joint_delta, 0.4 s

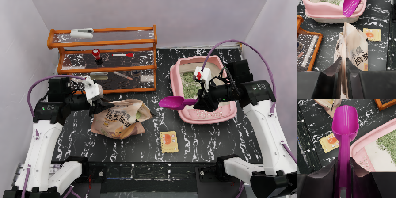R joints 10 66 77 -70 -43 -42, 209 -167 270, 26 73 -63, 93 -37 -5, 20. L joints -3 55 61 -48 64 46, 206 156 275, 28 -91 -30, -96 -25 -12, 7. Camera -166 10 934, 51 1 -86, 0 -100 -1

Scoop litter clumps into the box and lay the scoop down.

R494527520415453409480 L493495502512525512493
